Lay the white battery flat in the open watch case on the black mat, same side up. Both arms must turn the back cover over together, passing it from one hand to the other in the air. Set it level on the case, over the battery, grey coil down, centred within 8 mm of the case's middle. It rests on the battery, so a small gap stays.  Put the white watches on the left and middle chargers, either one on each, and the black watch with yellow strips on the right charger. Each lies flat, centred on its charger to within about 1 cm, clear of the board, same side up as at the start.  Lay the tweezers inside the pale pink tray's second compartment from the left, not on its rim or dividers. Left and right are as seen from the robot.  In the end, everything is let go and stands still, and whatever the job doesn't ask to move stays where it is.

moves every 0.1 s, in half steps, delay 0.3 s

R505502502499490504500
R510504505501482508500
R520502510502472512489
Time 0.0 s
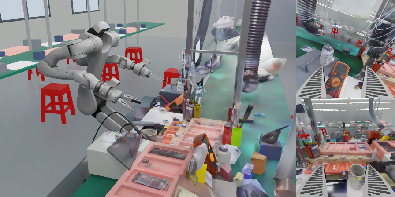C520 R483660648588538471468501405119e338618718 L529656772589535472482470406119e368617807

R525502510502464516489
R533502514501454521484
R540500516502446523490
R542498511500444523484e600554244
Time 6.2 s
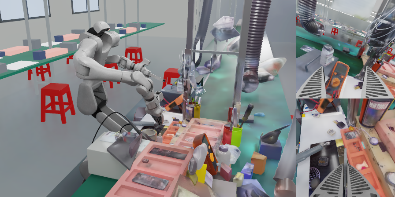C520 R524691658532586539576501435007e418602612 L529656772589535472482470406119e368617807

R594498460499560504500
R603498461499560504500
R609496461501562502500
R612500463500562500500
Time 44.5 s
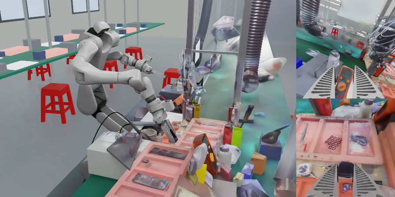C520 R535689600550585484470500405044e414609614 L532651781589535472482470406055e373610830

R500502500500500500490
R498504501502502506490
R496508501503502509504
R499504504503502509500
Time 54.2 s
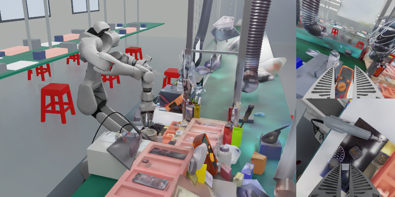C520 R497705671498600500594501533020e438596617 L532651781589535472482470406055e373610830

R524496515498450501500e538470516
R517496511498464501500e531468515
R522488509501476497500
R512492504501488497500
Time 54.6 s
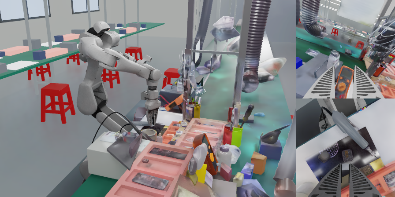C520 R505704675499600500572500569020e445592620 L532651781589535472482470406055e373610830

R506496500
R504498499
R504498499
R504498501
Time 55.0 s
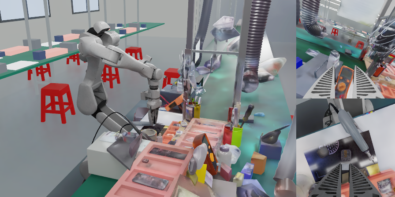C520 R507703676499600501561500579020e448589621 L532651781589535472482470406055e373610830

R504498501
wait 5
R490506508
R480514516
R471522521
R468528522498498501500e508496506
R476530517e511492507
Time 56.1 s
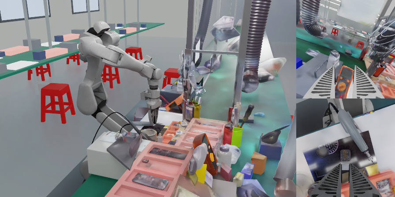C520 R507703677500600500561499580020e449589622 L532651781589535472482470406055e373610830

R495520510
R499516503
R497516499
R500500500
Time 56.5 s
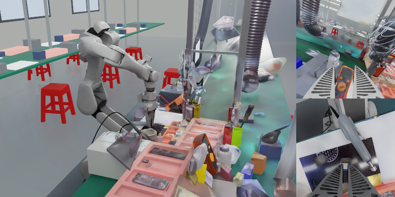C520 R502708681500600500560500580012e450589622 L532651781589535472482470406055e373610830

R500500500
hold
hold
hold
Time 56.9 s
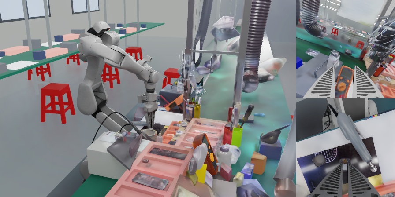C520 R503710681501600499560500580012e450589623 L532651781589535472482470406055e373610830

hold
R495502498500500500523
R494502494501500502523
R493504492501500502512
R495506491
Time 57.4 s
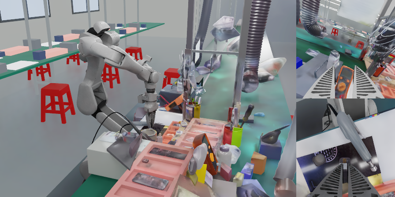C520 R503710681501600499560500580017e450589623 L532651781589535472482470406055e373610830

R496508495
R499510496e504490501
R497510499e505488502
R504502501
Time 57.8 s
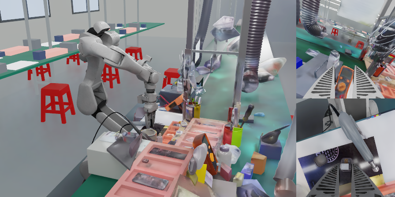C520 R502710680500600500560500580034e450589622 L532651781589535472482470406055e373610830

R504502499
R503502497
hold
hold
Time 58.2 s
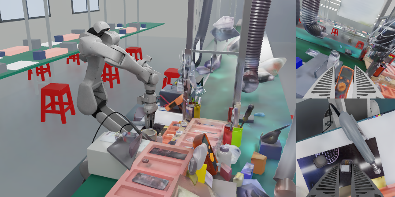C520 R501712680499600500559500581034e450588623 L532651781589535472482470406055e373610830

hold
R501500497500500500480
R502500499500500500480
R500500500500500500491
R500500500500500500494
R500500500500500500494
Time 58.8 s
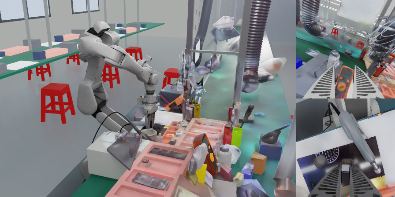C520 R502712679500600500560500580022e450588623 L532651781589535472482470406055e373610830

R500500500500500500494
R500500500500500500504
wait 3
R499494503
R500490506
R501494508
R501498510
R500502506
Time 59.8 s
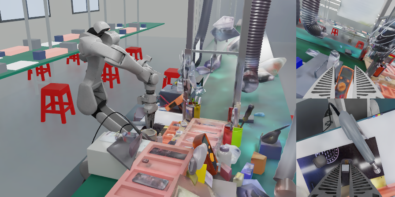C520 R501712680500600500559500580021e451588623 L532651781589535472482470406055e373610830

R499506503
R498506501
hold
hold
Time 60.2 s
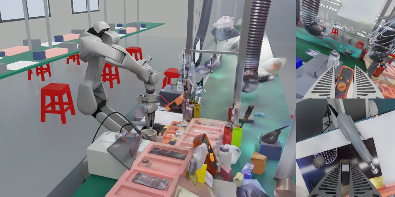C520 R502711681500600500559500580021e451588623 L532651781589535472482470406055e373610830

hold
hold
hold
hold
hold
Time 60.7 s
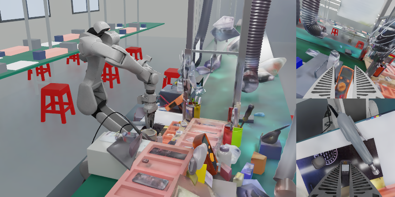C520 R501712681500600500560500580021e451588623 L532651781589535472482470406055e373610830

hold
R500500500502500499514
R500500500502500499513
R499500503500500500508
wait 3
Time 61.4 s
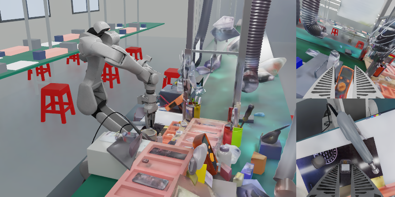C520 R502712681500600500560500580031e451588623 L532651781589535472482470406055e373610830

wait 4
R499482498
R499462498
R497446491500514500500
R490442484499528498500
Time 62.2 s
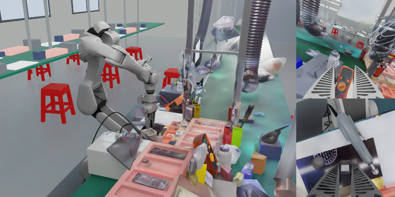C520 R501711681500600500560500580031e451588623 L532651781589535472482470406055e373610830

R483464470499548498510
R474484463501560497510
R468502458499566498512
R468512463499566498508e462512482
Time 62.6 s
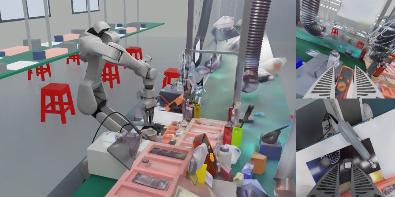C520 R499703679499600500571501571033e447585620 L532651781589535472482470406055e373610830

R468520465500564500509e466524487
R468524463500564500506
R470528470500558500500
R470530475501550502500
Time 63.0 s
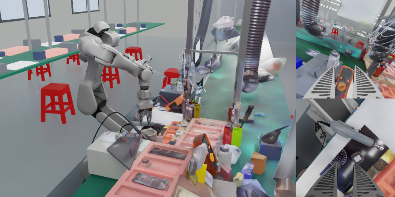C520 R493703672500600500595500532047e439587616 L532651781589535472482470406055e373610830

R479530484501534502500
R486530490499522503500
R492518496500510500500
R496508499
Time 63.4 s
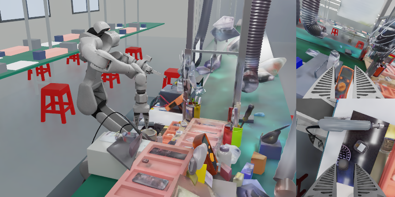C520 R488707667501600501600499494050e433593614 L532651781589535472482470406055e373610830

hold
hold
hold
hold
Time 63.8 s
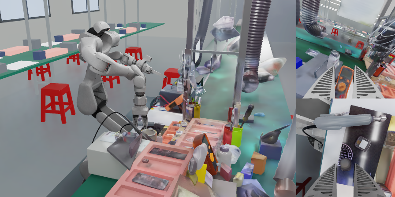C520 R487710666500600500599500487050e432597615 L532651781589535472482470406055e373610830

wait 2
R500502500500496500500
R500504500500494500500
R504502499500492500500
R504504499498492501500
R504504499498492501500
R502504499500490500500
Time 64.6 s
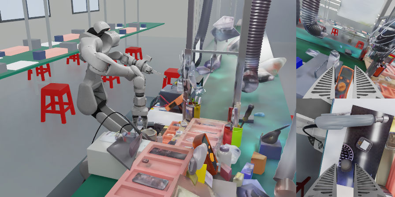C520 R486711666500600501599500490050e432596615 L532651781589535472482470406055e373610830

R504502499500490500500
R503502497499492498500
R503504497499492498500
R502504499500492500500
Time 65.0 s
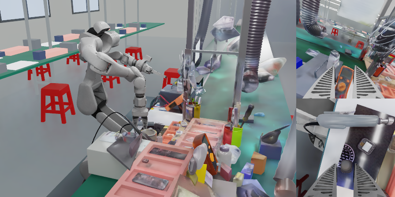C520 R486713666500600500600500497050e432596615 L532651781589535472482470406055e373610830

R504502499
R503502497
R501504497
R501504497
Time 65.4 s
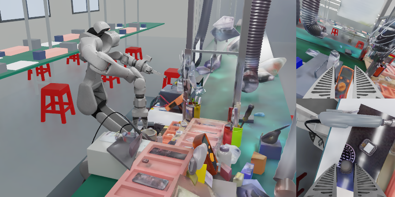C520 R486714666500600500600500501050e432595615 L532651781589535472482470406055e373610830

R502504499
hold
hold
hold
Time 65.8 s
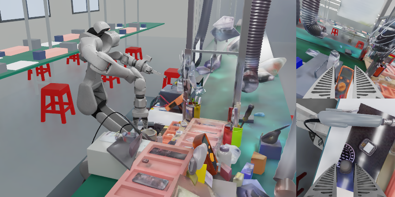C520 R487714666500600500600500501050e432595615 L532651781589535472482470406055e373610830

hold
R500500500500498500475
R500500500500498500475
R499500498500500500489
R499500498500500500492
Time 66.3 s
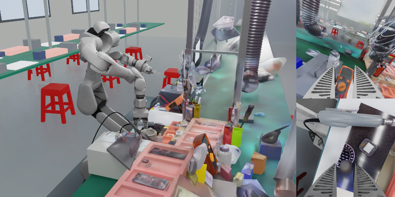C520 R487714666500600500600500502043e433595615 L532651781589535472482470406055e373610830

R499500498500500500492
R499500498500500500492
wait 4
R501480502 L497496491495506504500
R501462502 L493494479491514505500
R521438518513498493490 L485488457486528507500
R539418537523498488490 L478488444479536512500
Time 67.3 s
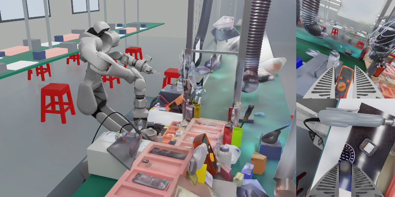C520 R486714666500600500600500502034e432595614 L531651781589535471482469407055e374610831

R555406559540496482490 L472486432474546516500e568488584
R565404575551494478490 L469482424472552516500e594488598
R565402577557494476490 L468484422472556516500
R562402578557496476490 L468482422473556518500
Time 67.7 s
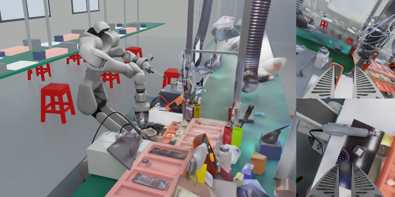C520 R491701672505599513600494504034e426591612 L528648772578535449466455417055e380609839

R554400581557496476490 L469480424473554518500
R546400581555494476490 L470478426472554516500
R534394579555492476490 L470476426470554517500
R524390579558492477490e485532505 L474474426469554515500
